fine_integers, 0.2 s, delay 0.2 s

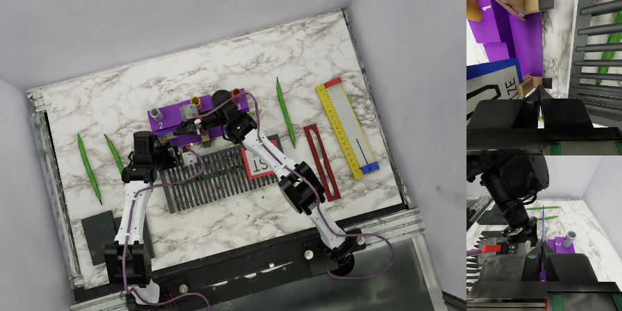R 484 94 152, 0 99 -11, 100 0 1, 2. L 448 156 52, 28 -44 -86, -95 1 -31, 0. Camera 236 -21 1342, 11 -3 -99, -27 -96 0
48400,9429,15190,-12782,-12965,-11630,244,44823,15582,5151,19849,-21686,8060,0

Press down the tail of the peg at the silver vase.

48397,9432,14797,-12874,-12923,-11529,3416,43830,16476,6624,19849,-21480,7631,0
